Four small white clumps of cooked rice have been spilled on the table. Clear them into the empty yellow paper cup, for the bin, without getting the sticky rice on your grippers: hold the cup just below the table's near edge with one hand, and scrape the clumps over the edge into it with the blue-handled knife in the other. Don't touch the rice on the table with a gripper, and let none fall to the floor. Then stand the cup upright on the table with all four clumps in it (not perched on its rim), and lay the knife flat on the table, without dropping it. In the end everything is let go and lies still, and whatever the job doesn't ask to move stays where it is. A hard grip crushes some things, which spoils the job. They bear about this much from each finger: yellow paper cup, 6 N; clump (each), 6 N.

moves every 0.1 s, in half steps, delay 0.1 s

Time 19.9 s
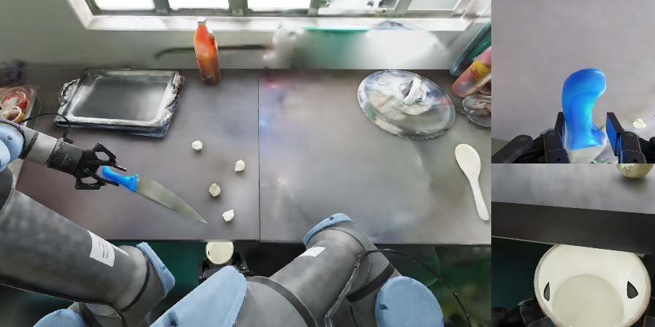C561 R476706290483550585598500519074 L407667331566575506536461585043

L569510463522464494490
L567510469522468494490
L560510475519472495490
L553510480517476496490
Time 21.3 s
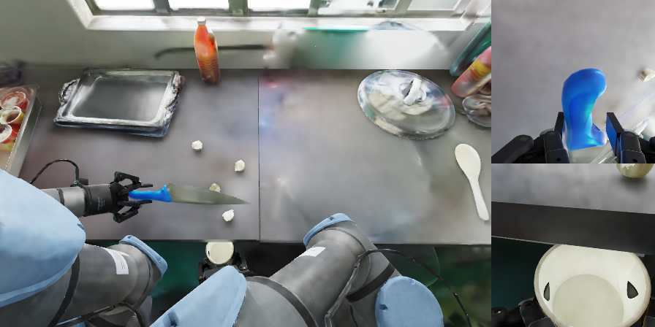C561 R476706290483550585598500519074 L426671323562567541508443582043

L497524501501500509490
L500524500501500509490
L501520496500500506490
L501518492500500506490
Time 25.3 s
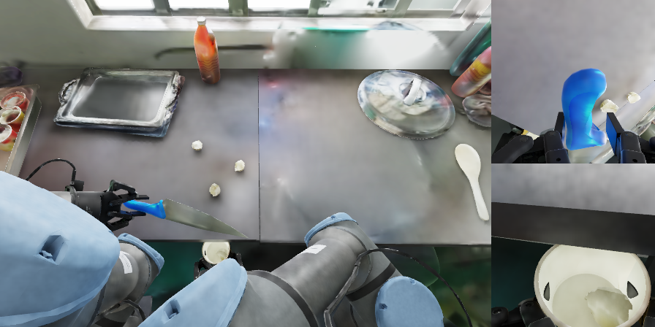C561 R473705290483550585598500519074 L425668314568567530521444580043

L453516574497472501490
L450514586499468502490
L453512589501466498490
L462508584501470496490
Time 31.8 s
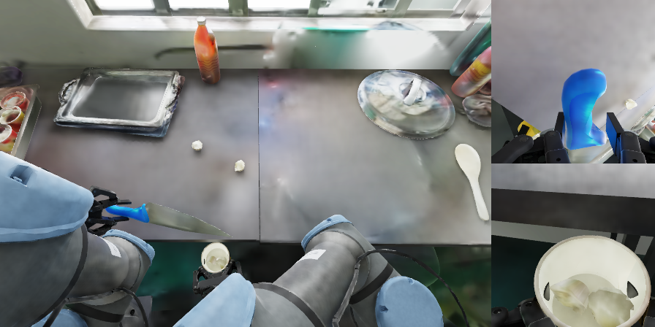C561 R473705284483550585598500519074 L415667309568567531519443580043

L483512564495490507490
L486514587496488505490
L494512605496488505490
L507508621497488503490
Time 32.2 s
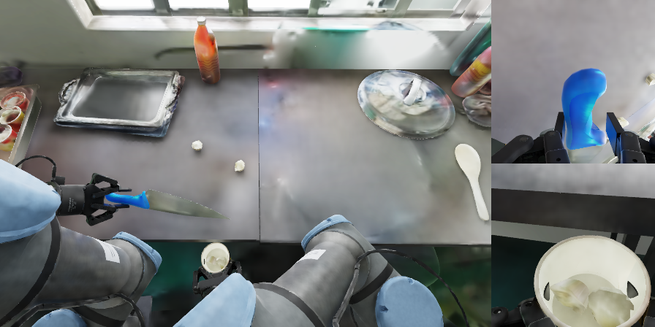C561 R473705284483550585598500519074 L412669323563570533516447583043

L523506630500488500490
L544504632501488496490
L561502628505490493490
L574498616504492491490
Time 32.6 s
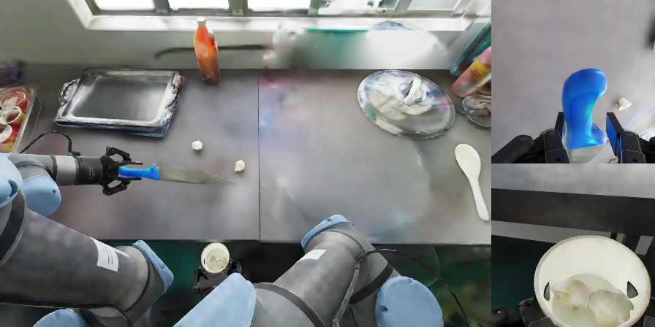C561 R473705284483550585598500519074 L418670346561570538509446584043

L581496599504494489490
L579496577503496488490
L568496556504498491490
L545498533501500492490
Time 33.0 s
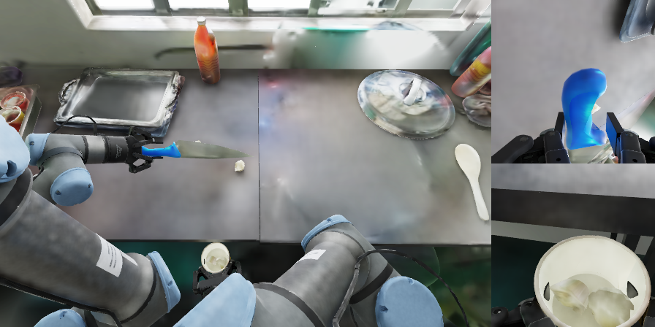C561 R473705284483550585598500519074 L432669362564565542503443582043

L522500515
L505500504
hold
hold
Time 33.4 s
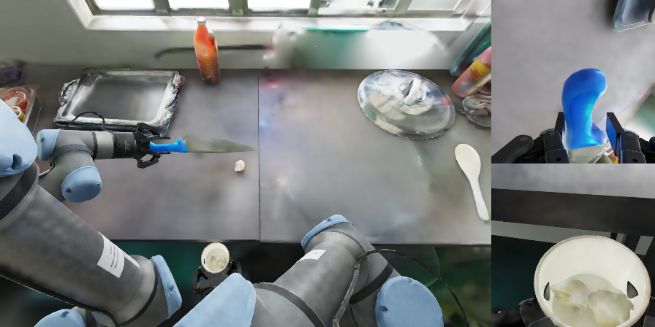C561 R473705284483550585598500519074 L434669364565563542502443582043

hold
hold
L500512500501500507490
L500524500502500512490
L501532498501500513490
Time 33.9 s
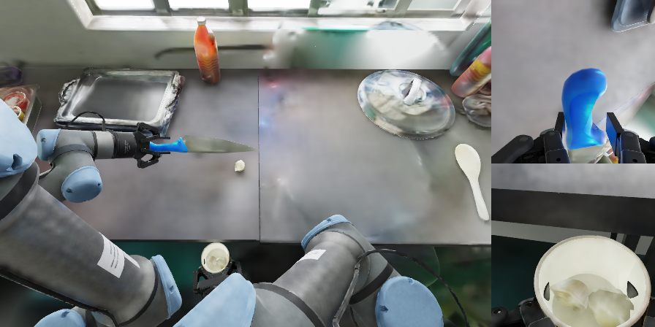C561 R473705284483550585598500519074 L434670364563565542505442582043

L501528498500500511490
L501524496498500510490
L501524496499500508490
L502520490500500506490
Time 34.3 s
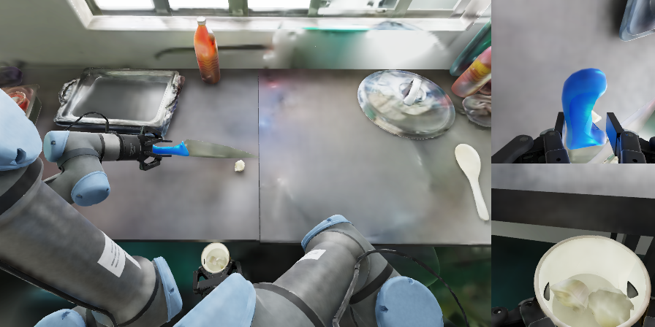C561 R473705284483550585598500519074 L434675364558569543509443582043

L502514484
L504508474499502502490
L504502469499506502490
L505500465500510500490
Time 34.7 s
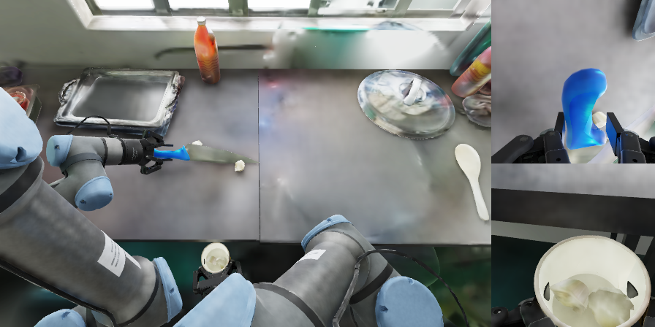C561 R473705284483550585598500519074 L434676360558570542510443582043

L505500465500512500490
L505502467500514500490
L505502467500514500490
L503500467500514500490
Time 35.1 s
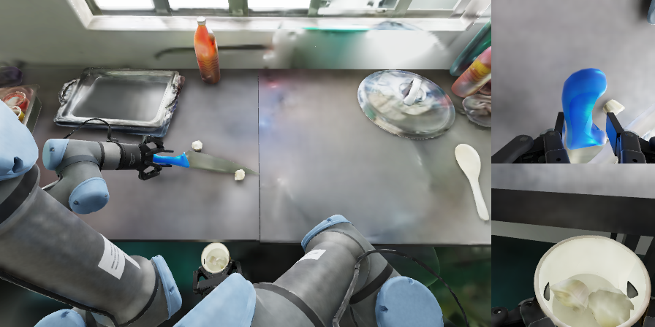C561 R473705284483550585598500519074 L435676354561570537517443580043

L503500467500512500490
L503500467500512500490
L503502467498512499490
L501500466498514499490
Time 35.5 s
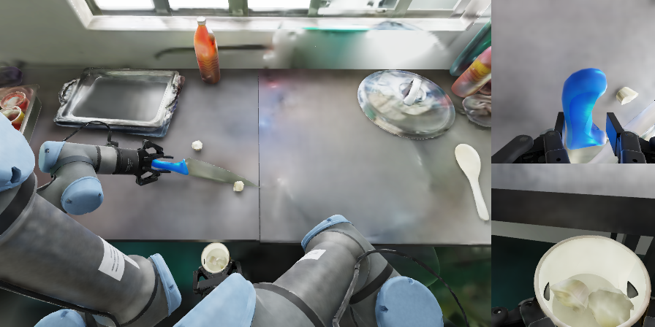C561 R473705284483550585598500519074 L436676348564570531524443579043

L501500466500514500490
L497500469502514501490
L498502467500514500490
L496502466498514499490
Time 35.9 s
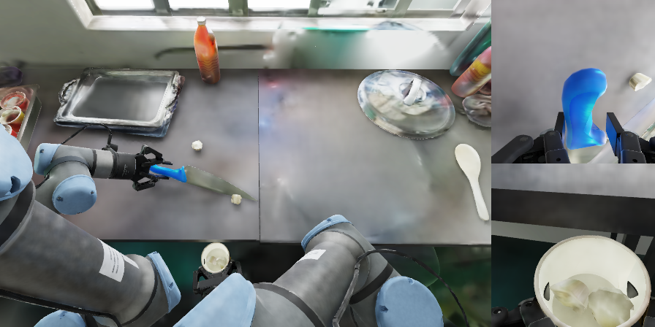C561 R473705284483550585598500519074 L436676343567570526530443576043

L496500466499514502490
L496500468500512500490
L496500468500512500490
L496502468500512500490
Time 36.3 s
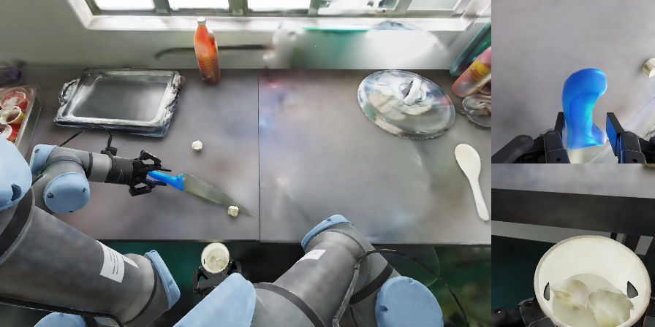C561 R473705284483550585598500519074 L435676337569570520536443574043

L494500467499514502490
L494500467500512500490
L492500467500510500490
L490500470
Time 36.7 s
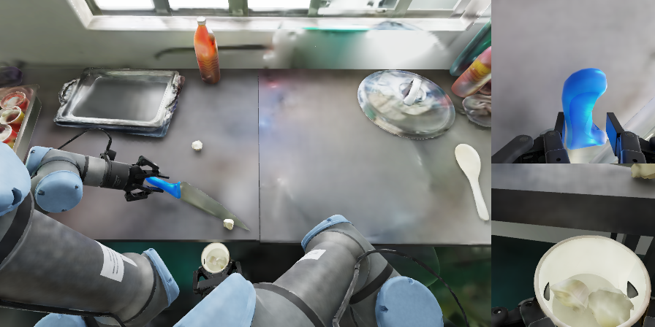C561 R473705284483550585598500519074 L434676331570570515542443571043

L489500470
L489502470
L489502468
L489502470
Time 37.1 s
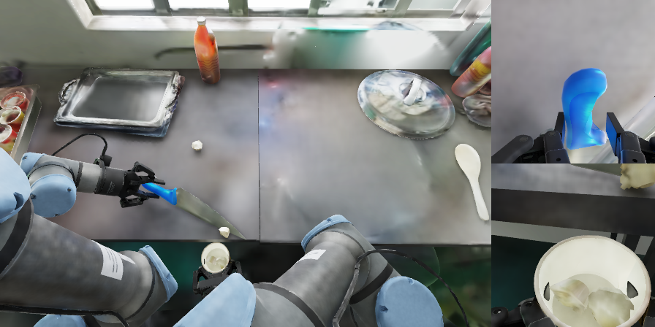C561 R473705284483550585598500519074 L431676325569570515543443570043

L490500472
L493500480
L495498481
L494494483499502497490
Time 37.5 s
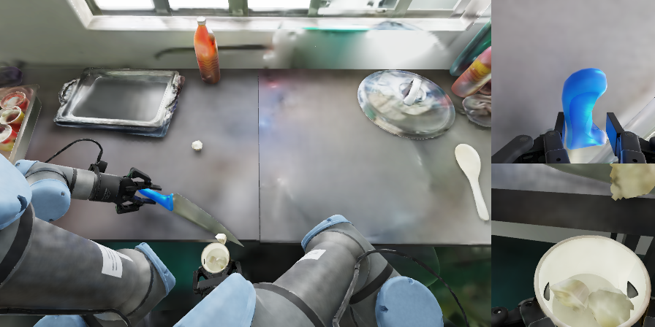C561 R473705284483550585598500519074 L430676322569570515543443570043

L497494486
L500486496497500497490
L499478502497500497490
L500470504496500494490
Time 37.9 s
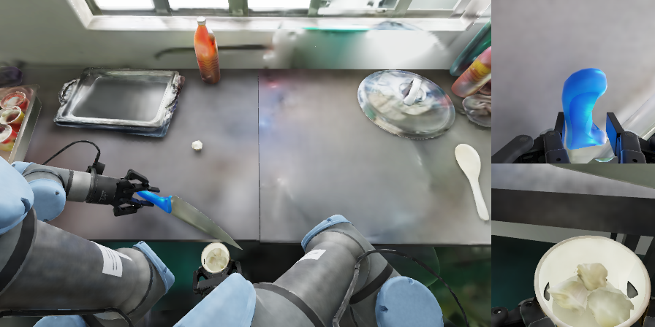C561 R473705284483550585598500519074 L429673321571569513542443571043

L500470504496500494490
L503468503496500494490
L500468504496500494490
L501480503
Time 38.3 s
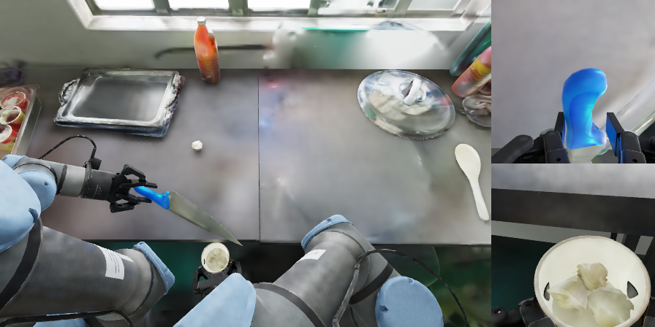C561 R473705284483550585598500519074 L429668322574567512540443572043

L499492502
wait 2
L499502502500498500490
L495506507499494502490
L486514518499486504490
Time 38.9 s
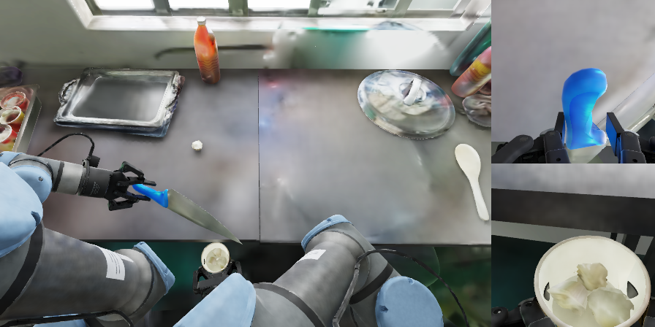C561 R473705284483550585598500519074 L429667322574566513539443573043

L477520525498478506490
L469524535495470507490
L463526539495464507490
L459526544496460505490
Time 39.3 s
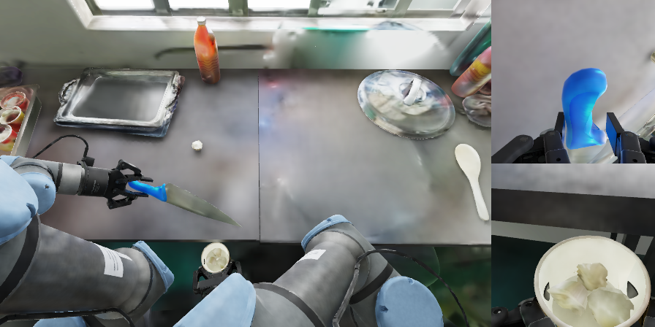C561 R473705284483550585598500519074 L424670328568570523529446579043

L454524544497456503490
L451518547497454503490
L451514547499452502490
L452506543503452499490
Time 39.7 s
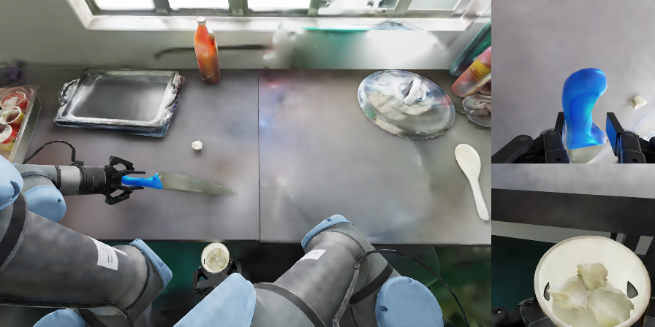C561 R473705284483550585598500519074 L415674337557572540506448585043

L454500540503452497490
L455494536502452494490
L459490531505454493490
L464484524506458491490
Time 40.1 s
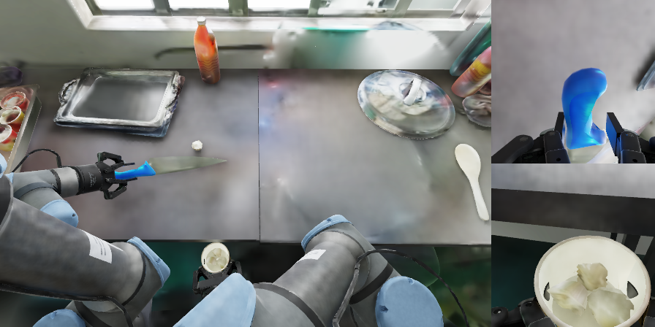C561 R473705284483550585598500519074 L406673344544570557480446582043

L470480520508462490490
L474478517508468490490
L480480513508472490490
L485482509505478493490
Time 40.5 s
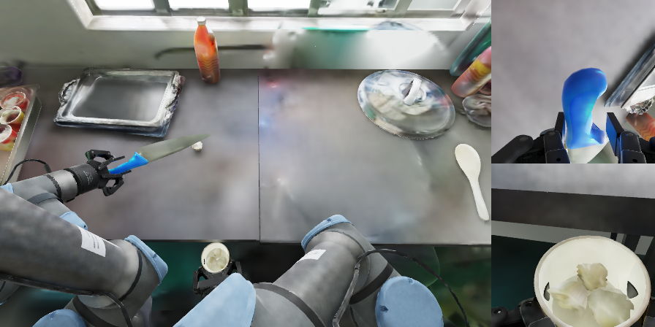C561 R473705284483550585598500519074 L401669347534564569461443572043

L491488505503484493490
L495492502501490496490
hold
hold
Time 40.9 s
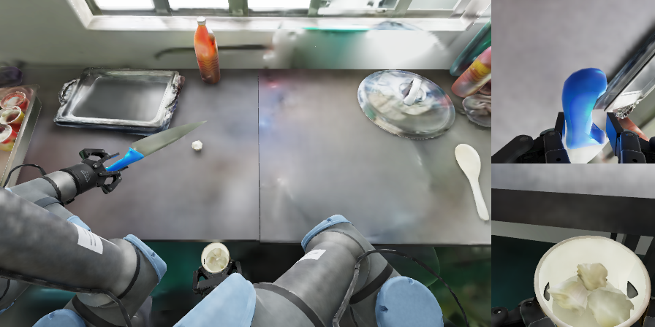C561 R473705284483550585598500519074 L399667348530562573453443568043

hold
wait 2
L500514500499500504490
L500526500496502509490
L500534500494502510490
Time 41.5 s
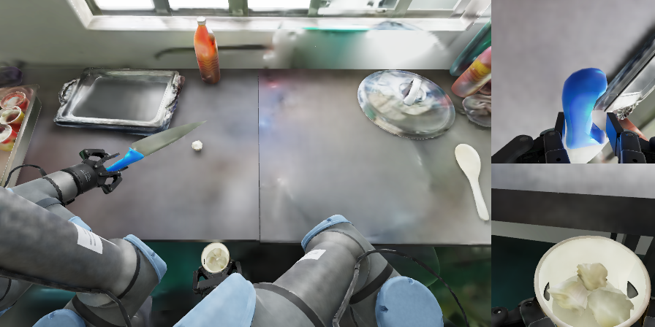C561 R473705284483550585598500519074 L400669348529563572455443568043

L501530498494500510490
L500526500494500510490
L500522500494500510490
L501518498495500507490
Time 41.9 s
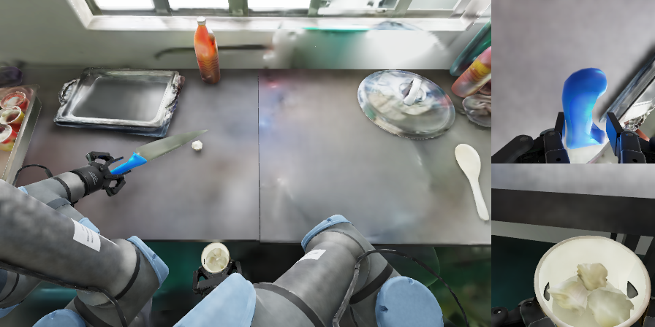C561 R473705284483550585598500519074 L400674348525568569459443571043

L502516494498500506490
L510510487
L516504481499504502490
L519500480500510500490
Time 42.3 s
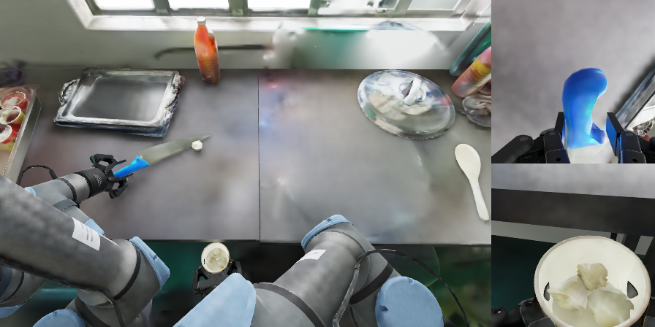C561 R473705284483550585598500519074 L401676346523570568461443572043

L518498481500514500490
L518498483500518500490
L518498483500516500490
L518498483502518501490
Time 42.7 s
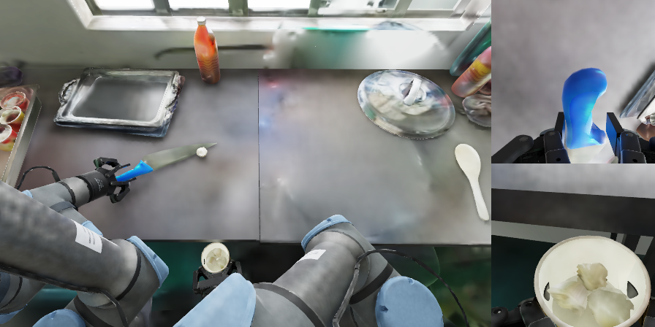C561 R473705284483550585598500519074 L405676343530570565468443576043

L518498483502516501490
L516498483499518502490
L516498483499518502490
L514498482499518502490
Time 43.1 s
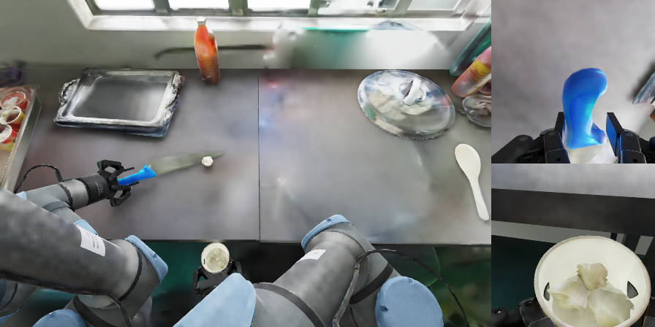C561 R473705284483550585598500519074 L408676339537570561477443579043

L515498480502518501490
L512498481502516501490
L510498480502518501490
L510498480500516500490
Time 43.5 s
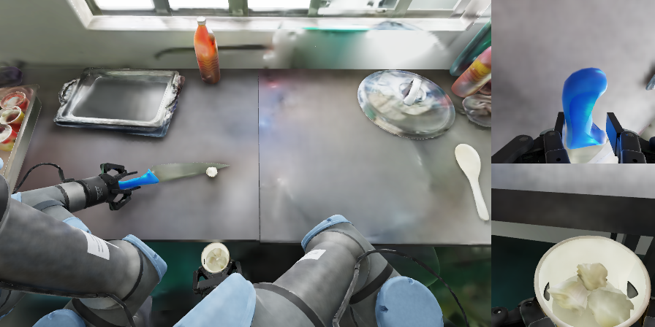C561 R473705284483550585598500519074 L411676335544570557486443581043

L511498478500518500490
L511498478500516500490
L509498478502518501490
L508498480500518500490
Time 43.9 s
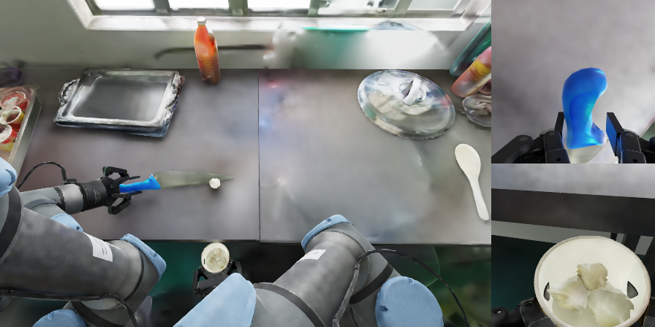C561 R473705284483550585598500519074 L414676331550570552494443582043

L509498478500518500490
L509498478499516502490
L507500477501516503490
L505500478501518503490
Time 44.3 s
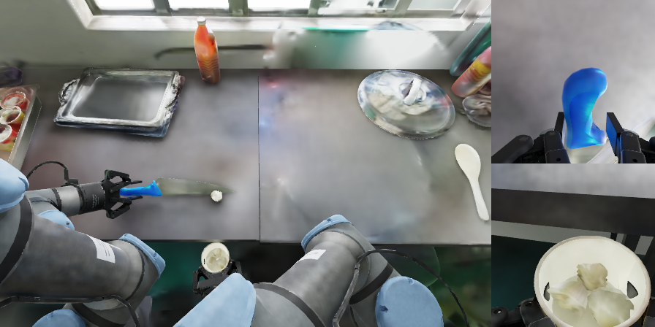C561 R473705284483550585598500519074 L416676327555570546504443582043

L505498478500518500490
L505498476500518500490
L505498476500516500490
L503500475502518501490
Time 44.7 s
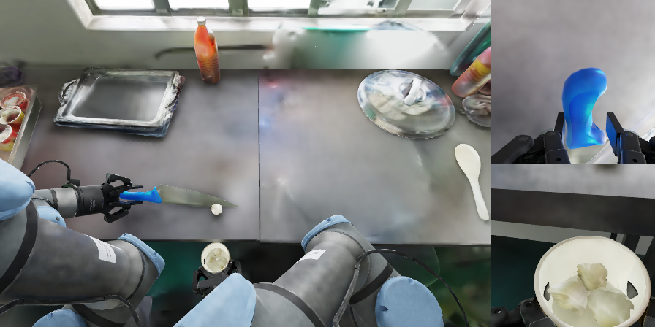C561 R473705284483550585598500519074 L417676323560570539513443581043

L503498475500518500490
L502498475500516500490
L502500475500514500490
L496500473502510501490
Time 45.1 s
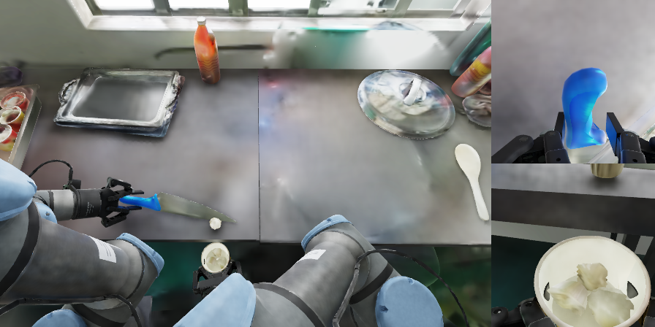C561 R473705284483550585598500519074 L418676318564569533521443579043

L495500470
L493498469
L496500468
L493500469
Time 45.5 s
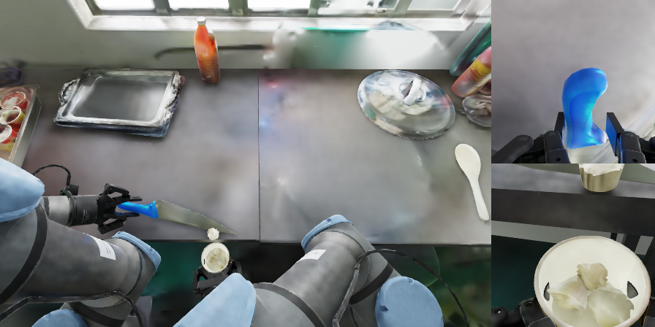C561 R473705284483550585598500519074 L417676313565569532523443579043

L495500470
L496500479
L497496481
L497494481
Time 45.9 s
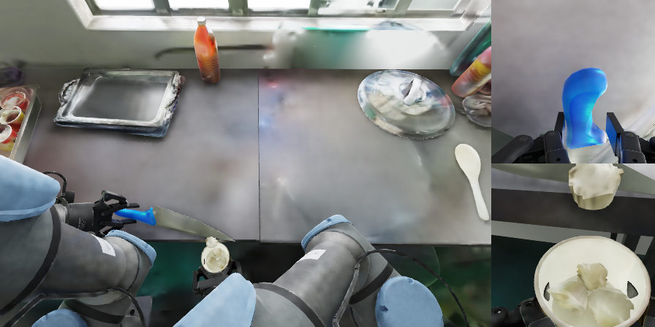C561 R473705284483550585598500519074 L417676308565569532523443579043

L498494484
L500486494499500497490
L499478502498500495490
L498468506499500493490
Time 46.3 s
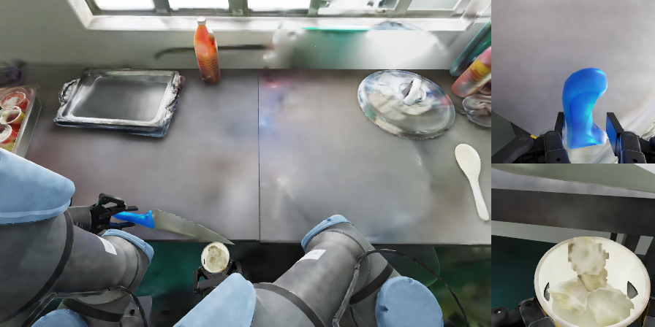C561 R473705284483550585598500519074 L417674306566569531522443579043

L498468506499500493490
L500466506499500493490
L500466506498500495490
L499478504
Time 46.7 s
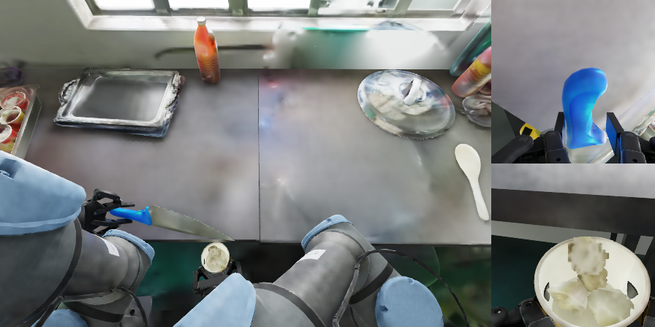C561 R473705284483550585598500519074 L417668307569566530520443580043

L497490501
hold
hold
R503500488 L497502507496498500490
R506498479 L497504512493496501490
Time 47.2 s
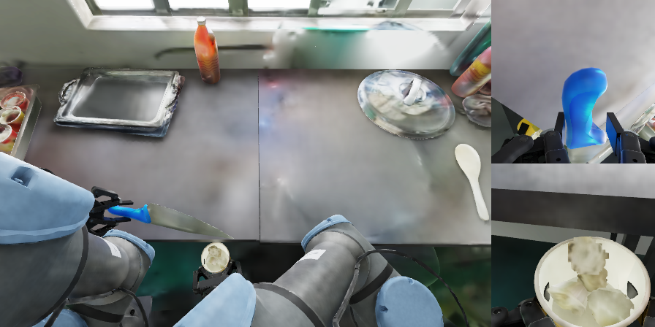C561 R473705284483550585598500519074 L416667308569566530519443580043

R508492475 L496506516491496501490
R507486481 L497504514491496501490
R506476490503500499500 L496506516491498501490
R508472497 L498506516490496503490
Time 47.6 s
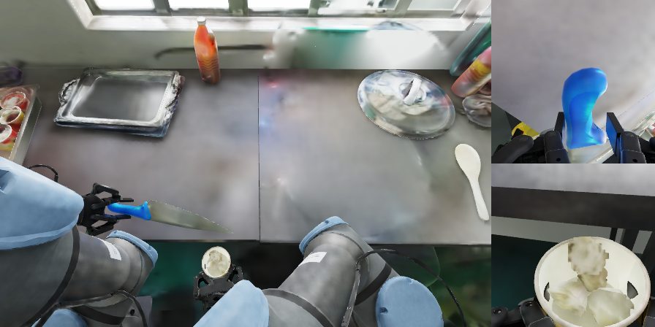C561 R475703280483550585598500519074 L416668310568568528518448584043

R506468500 L498506516491496501490
R506468500 L496504516491496501490
R506468500 L496504516491498501490
R508468501502500501500 L496506516490498503490
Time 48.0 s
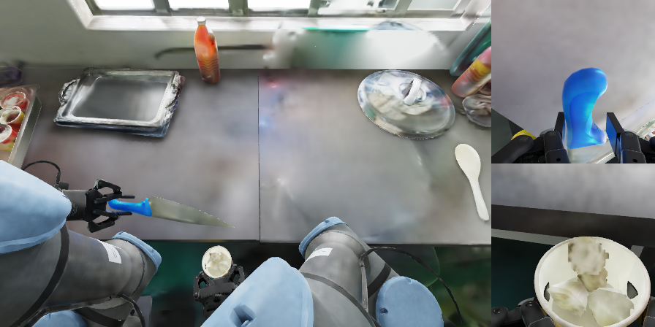C561 R476697280483549585598500519074 L415669313567570525516453587043

R508468501 L497506514490496503490
R509468499 L496506516491496501490
R507468499 L496506516491496501490
R507468499502500501500 L498506516489496500490
